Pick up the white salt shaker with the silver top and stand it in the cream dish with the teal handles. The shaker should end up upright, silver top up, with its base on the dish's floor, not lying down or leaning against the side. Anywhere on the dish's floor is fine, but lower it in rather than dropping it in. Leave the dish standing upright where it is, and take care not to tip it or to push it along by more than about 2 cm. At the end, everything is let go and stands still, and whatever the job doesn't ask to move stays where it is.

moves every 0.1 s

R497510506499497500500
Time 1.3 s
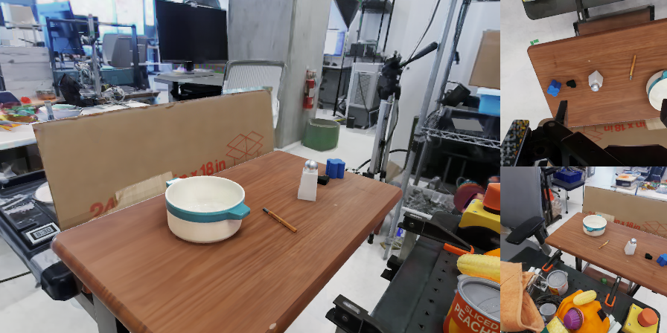C522 R553482360497598519423510437088e637395263

R494520511498493499500
R490531519497489499500
R487540525497487499500
R486541525497487499500
R485542526497486498500
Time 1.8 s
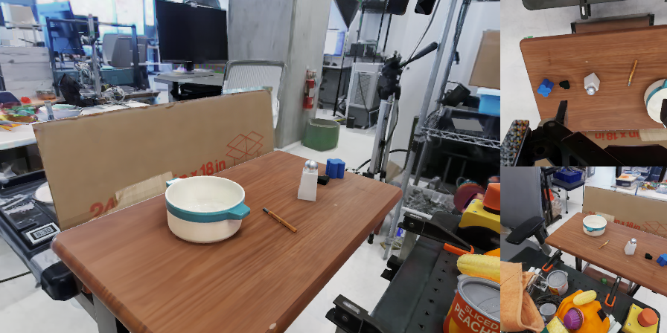C522 R551493365497599515431509428088e631393271

R484541527497485498500
R483540529496484498500
R486527524497488499500
R485528525497489499500
R483530525497488500500
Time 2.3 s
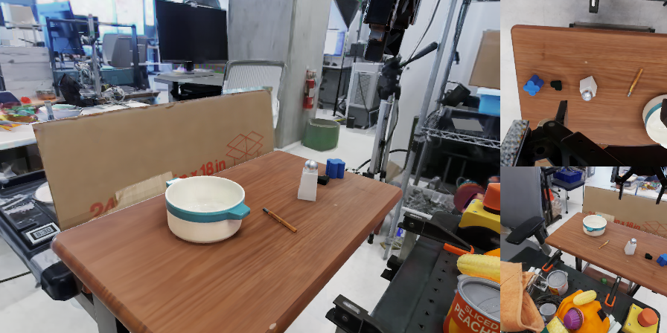C522 R547506372498599511444508417088e620391284

R481535527497486500500
R484527522497489501500
R484530524497489500500
R483532525497488500500
R482536528497486500500
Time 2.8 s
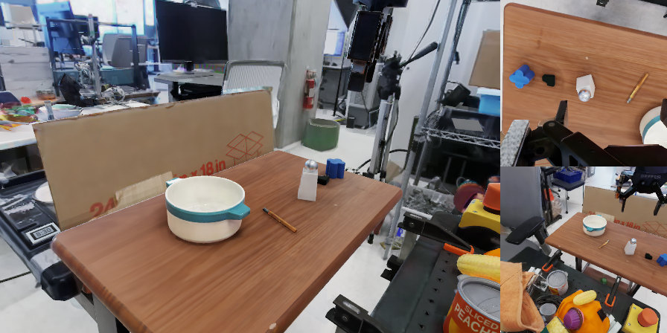C522 R544518378499600507457505410088e610392295

R484528523498490500500
R484531524498490500500
R483533525498488500500
R483537528497486500500
R486529524498490500500
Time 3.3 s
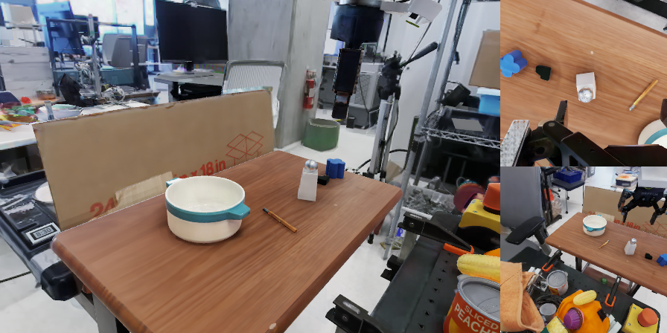C522 R540530384500600502471502404088e599396305

R487530525498491500500
R488528524499492501500
R488527523499492501500
R489525521499493501500
R490519518499494501500
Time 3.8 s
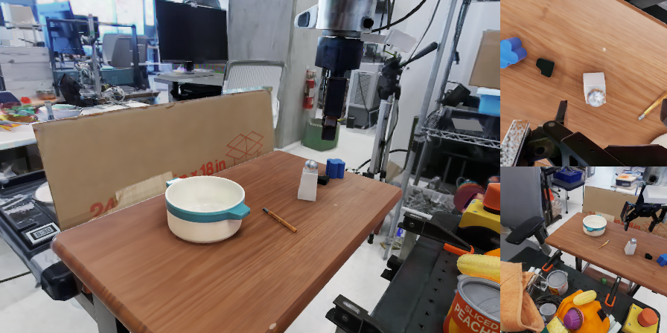C522 R537540389502600500480500402088e591402314

R490515515500496502500
R491512513500498502500
R491510512
R492509511
R492509511
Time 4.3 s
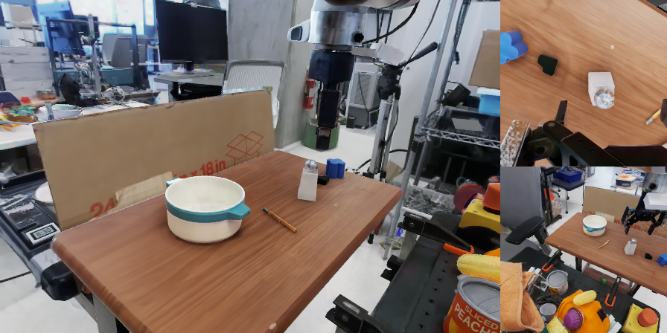C522 R536545392503600499482500402088e587405318

R492509510
R492509510501500503500
R493506509501500503500
R494503508
R495500507
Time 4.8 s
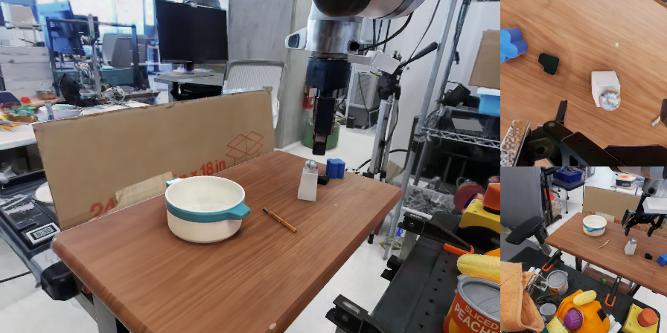C522 R535548393502600499482500402088e586407319

R495499506
R496499505
R498500503
hold
hold
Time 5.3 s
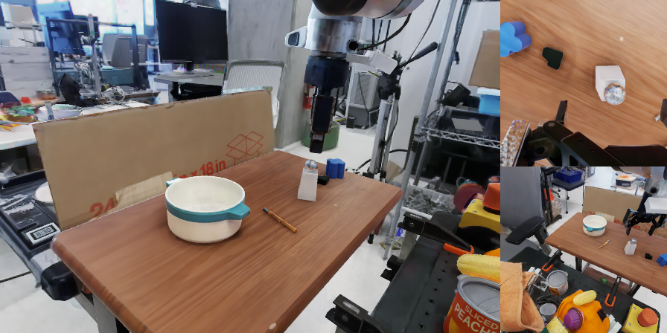C522 R534548394500600500482500402088e586407320

hold
hold
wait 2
R498510499500499500487
R497520498500499500487
R497521498500499500489
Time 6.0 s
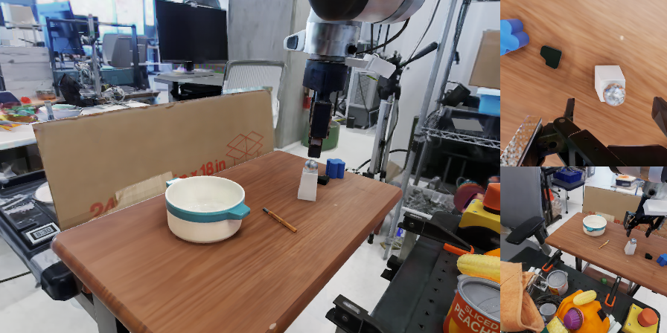C522 R534550394500600500483500401075e585408321

R498524499500499500488
R499523500500499500489
R499520501500499500491
R499518501
R499514501
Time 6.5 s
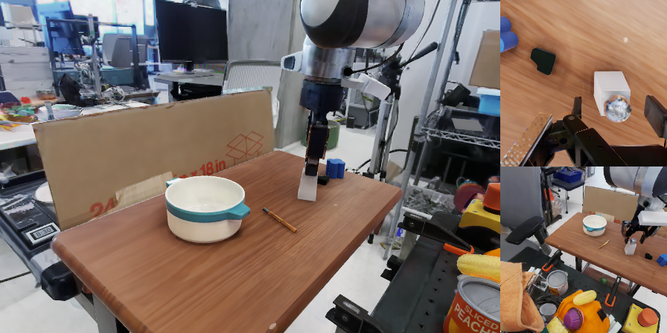C522 R533558393500600500484500401064e582412324

R499509501
R499508501
R499508501
R499509501
R500510501
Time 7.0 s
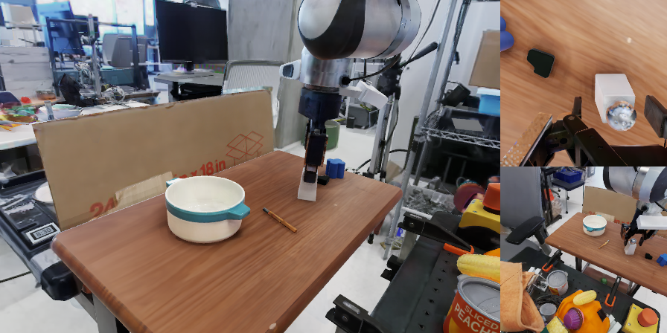C522 R533562394500600500484500401064e581414326

R500507501
R500505501
hold
hold
hold
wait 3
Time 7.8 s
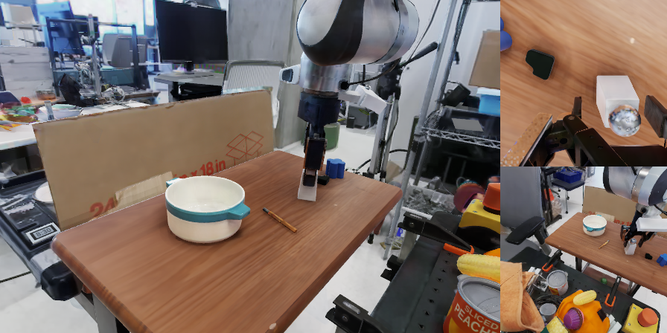C522 R533563394500600500484500401064e580415327

R500499500500500500460
R500499500500500500460
R500499500500500500460
R500499499500500500460
R500499499500500500460
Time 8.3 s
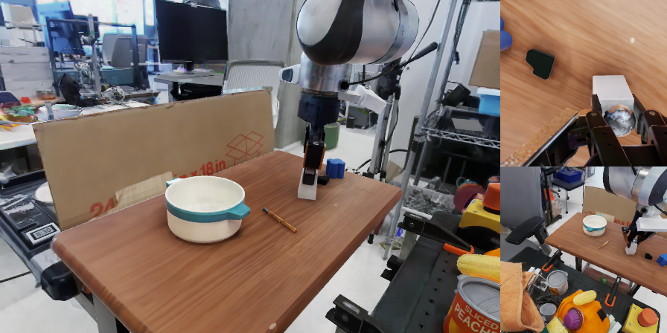C522 R533563394500600500484500401031e580415327

R500499499500500500469
R500491499500500500469
R499482499500500500469
R495466496
R492452492
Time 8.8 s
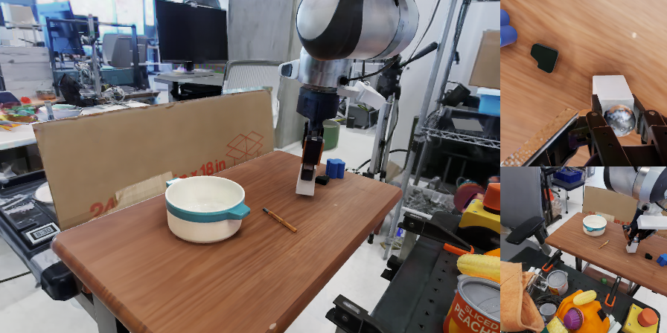C522 R532560395498600501484501401031e581414325

R482443481
R473440471498501498490
R467451465498501497490
R466464463499501496490
R470476467499501496490
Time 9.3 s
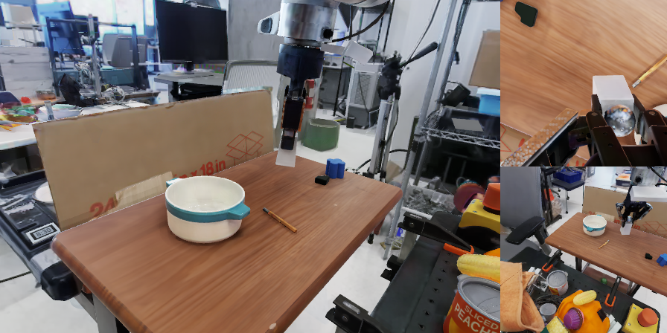C522 R518543386496600500486500401031e584407317

R472486470499502496490
R472492472499502496490
R472494474500502495490
R470497474500502495490
R467500474500502495490
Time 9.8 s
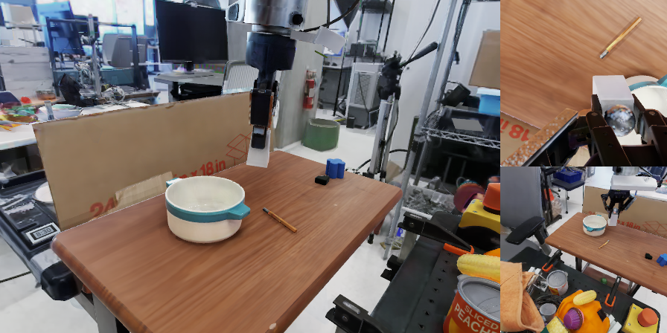C522 R505540375496600500486499401031e581406313

R467502475500502496490
R470504479500502496490
R476504483500502495490
R481504487500502495490
R486503491501502495490
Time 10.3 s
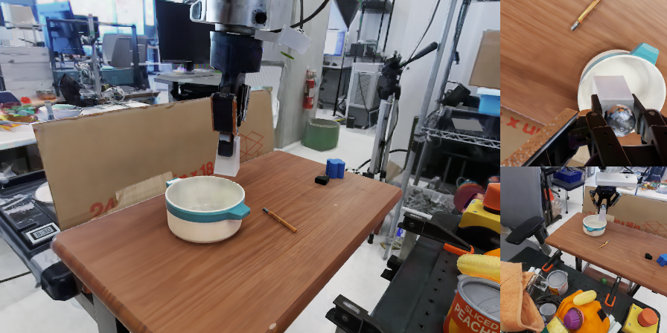C522 R493541367496600499486498401031e576409312

R490502493501502495490
R493502495501502495490
R495501495501502495490
R496501496501502495490
R496500495501502496490
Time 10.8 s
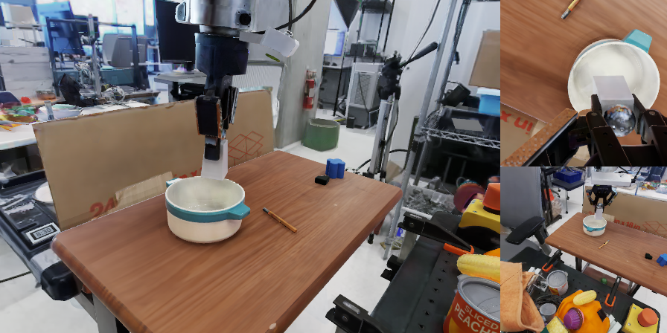C522 R489542364496600499485499401031e574410311

R496500495501501496490
R497500495501501496490
R499500497501502495490
R501500499501502495490
R503500500501502495490
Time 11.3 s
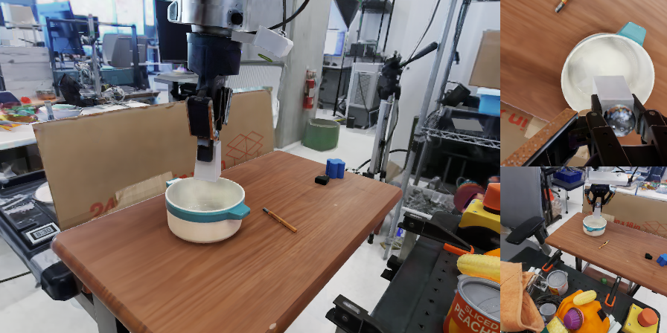C522 R487542363496600499485499401031e573411311

R504500501501502495490
R505500500501502495490
R505500500501502496490
R503499500501501497490
R502499501
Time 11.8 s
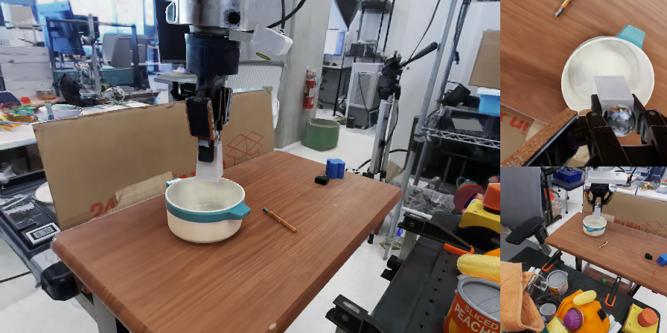C522 R487542362499600500484500401031e572411311

R502500501
R501500502
hold
hold
hold
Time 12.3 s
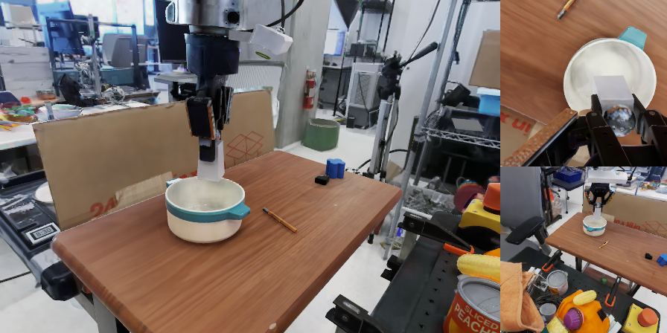C522 R488542363500600500484500401031e572412311

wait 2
R498511499
R496522499
R496534500
R494539501
R493537503
R493531504
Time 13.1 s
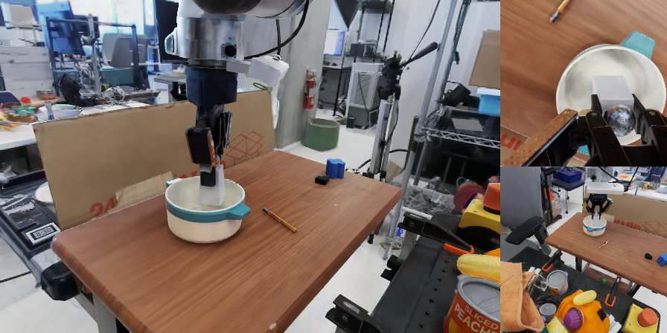C522 R488553362502600499484499401031e568416313

R493524504
R493518504
R493514503
R494512503
R494510503
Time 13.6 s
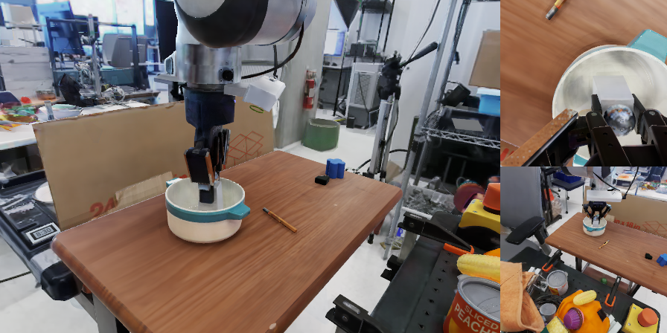C522 R488560362502600499484499401031e565420315

R494509502
R494510502
R495510502
R495508502
R495505502
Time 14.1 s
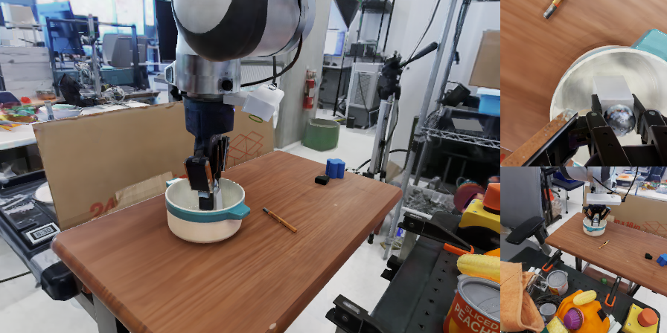C522 R488562362502600499484499401031e563421316

R495502502
R495502502
R496502501
R498502500
R500502499
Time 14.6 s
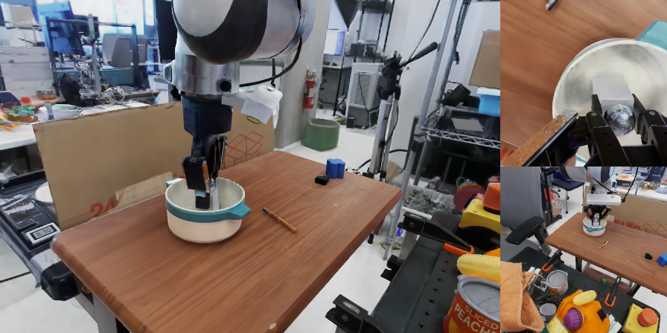C522 R486562363500600500484500401031e563422316

R501502498
R502502498
R502502498
R502502498
R502502498
R502502498
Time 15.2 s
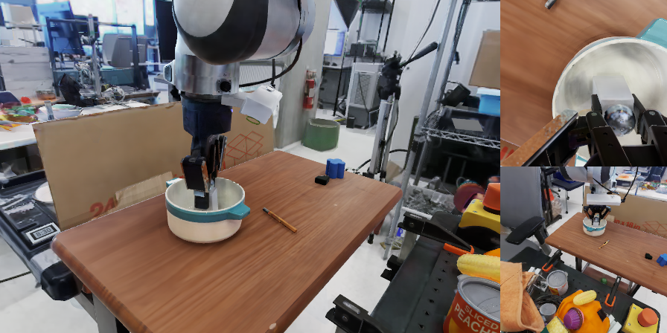C522 R486562363500600500484500401031e563422316

R502502498
R502502498
R502502498
R502501498499500499523
R502501498499500499523
R502500498499500499523
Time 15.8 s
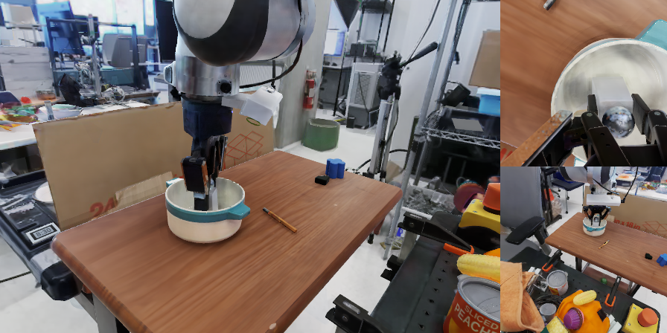C522 R486563363500600500484500401043e563422316

R501497499500500500516
R500483501500500500506
R499470502
R500450502
R501433502
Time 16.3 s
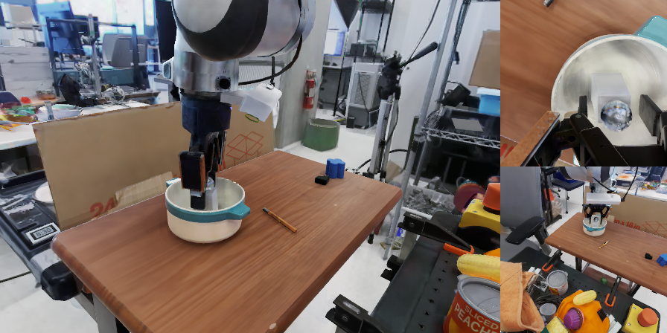C522 R485560363499600501484500401054e565420316

R505424499
R508422497
R510436496499500498535
R511451495499500498535
R512469495499500497532
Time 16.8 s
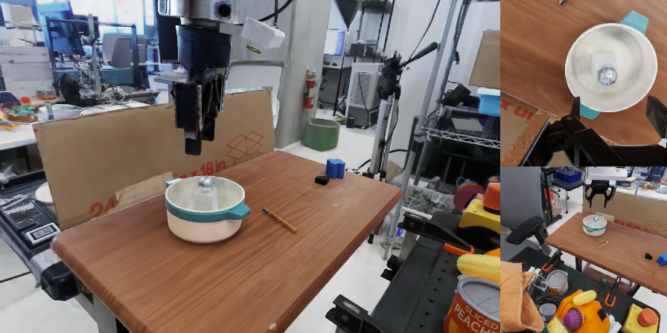C522 R484539364498600501484501401071e572412311

R511482495498500497522
R510488495498500497512
R508489496498500497500
R507489496
R507488497
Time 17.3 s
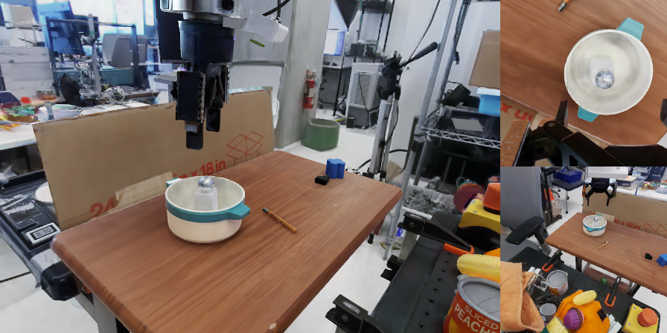C522 R485538363499600500484500401088e573410311

R505488498
R503490499
R501494500
R500498500
hold
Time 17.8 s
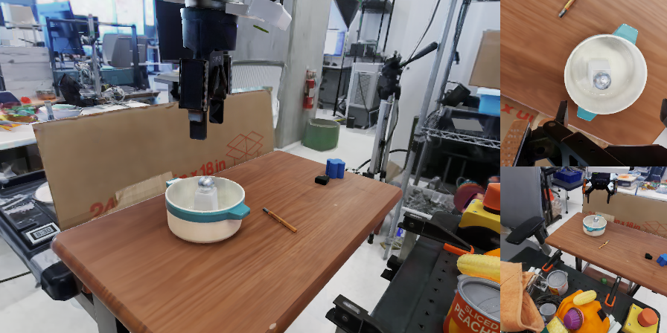C522 R487535363501600500484500401088e574409310

R499503500
R499503500
R499503500
R499503500
R499503500
R499503500
R499502500
hold
R498500501
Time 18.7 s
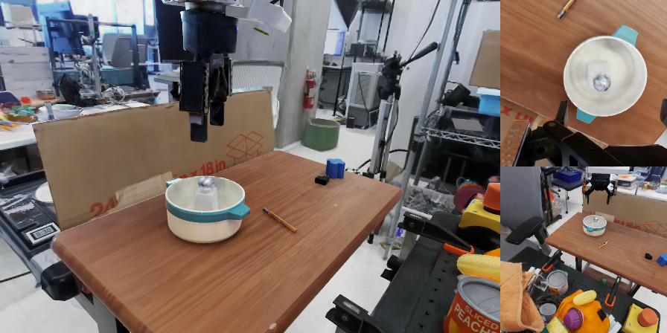C522 R487536363501600499484499401088e574409310

R498500501
R498500501
R498500501
R498499501
R498500501
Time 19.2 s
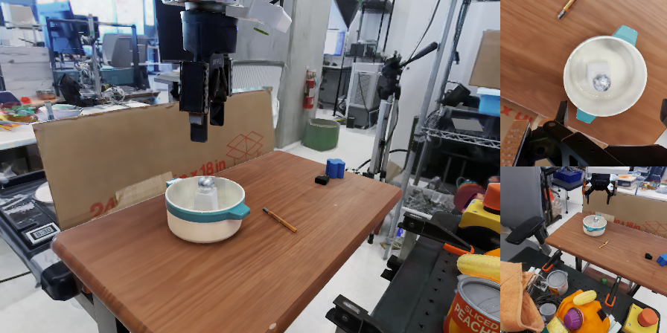C522 R487536363501600499484499401088e574409310

R498500501
R498500501
R498500501
R498500501
R498500501
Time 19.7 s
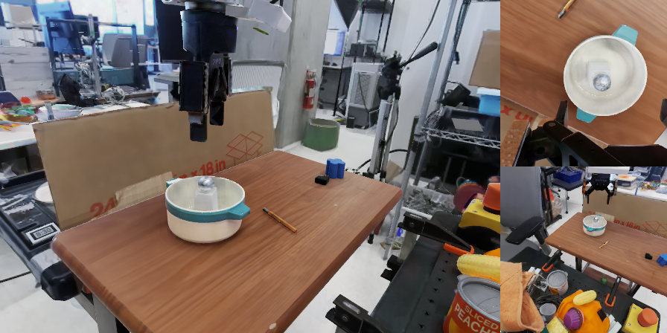C522 R487535363501600499484499401088e574409310

done
